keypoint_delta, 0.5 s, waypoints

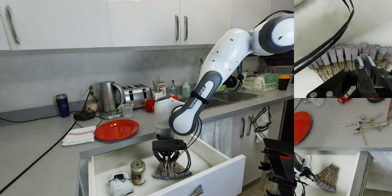R 65 500 589, 1 100 -7, -100 2 9, 11. Camera 383, -2 24 97, 100 7 0

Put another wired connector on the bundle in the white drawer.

R493515504485500503506499501
